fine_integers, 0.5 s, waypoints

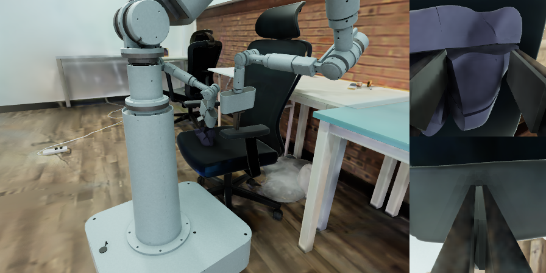R 230 50 689, 16 18 -97, 97 -23 11, 0. L 299 408 549, 8 46 -89, 16 87 46, 51. Camera -488 -717 1066, 53 76 -38, 82 -58 0
23008,4966,68879,-24099,-19179,-3656,0,29946,40786,54947,2789,29959,7382,5099

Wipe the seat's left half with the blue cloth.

22989,4984,68886,-24178,-19102,-3696,0,30924,43024,55271,2778,29834,7841,5126
